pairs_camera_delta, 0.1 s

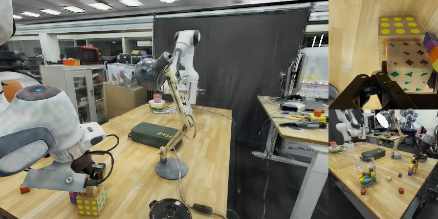R -242 232 523, -1 78 62, -100 -7 7, 54. Camera 490, 2 -95 -30

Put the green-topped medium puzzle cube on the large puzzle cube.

position x=+4 y=+1 z=+1 rotation rx=+0.6 ry=+0.0 rz=-1.4 grip=-40
